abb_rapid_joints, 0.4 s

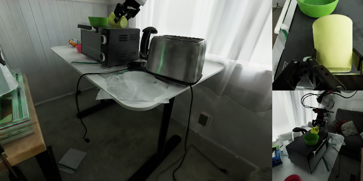R joints -6 18 -10 -107 45 97 49, 562 26 239, -11 72 -68, 99 15 0, 62. Camera 114 -646 258, 57 66 -48, 77 -64 3
MoveAbsJ [-5.9,17.5,-10.3,-106.7,44.7,97.4,48.5], vmax, fine, tool0;
g_MoveTo 61.5;

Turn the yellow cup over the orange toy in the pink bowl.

MoveAbsJ [0.1,4.2,-9.5,-106.4,30.6,100.4,58.3], vmax, fine, tool0;
g_MoveTo 21.7;
